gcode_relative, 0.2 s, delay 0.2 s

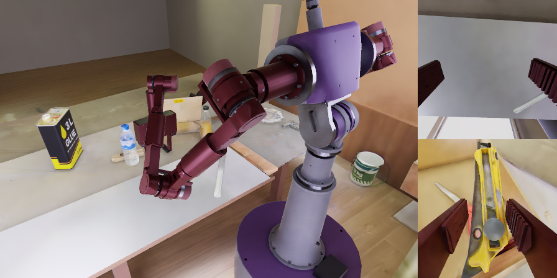R 746 34 96, 58 44 -68, 64 -76 6, 39. L 379 421 158, -1 2 -100, 3 -100 -2, 92. Camera -460 801 804, 67 -51 -55, -61 -79 0

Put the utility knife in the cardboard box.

T1 G91 G1 X4.1 Y2.2 Z-20.9 A0.0 B0.0 C0.0 S22.4
